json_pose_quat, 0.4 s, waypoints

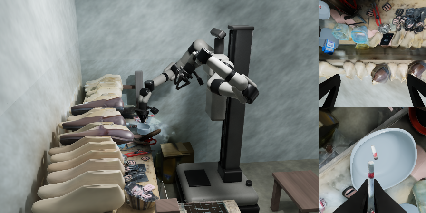R 451 -55 79, 2 -1 -100, 56 83 1, 7. L 276 247 407, 57 -3 -82, 2 100 -2, 89. Camera 512 1806 859, -9 -94 -34, -100 9 0
{"right": {"position": [0.451, -0.055, 0.079], "rotation": [0.010, 0.296, 0.955, 0.000], "gripper": 0.007}, "left": {"position": [0.276, 0.247, 0.407], "rotation": [0.300, 0.007, 0.954, -0.015], "gripper": 0.089}}

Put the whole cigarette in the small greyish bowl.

{"right": {"position": [0.444, -0.053, 0.058], "rotation": [0.015, 0.293, 0.956, -0.001]}}
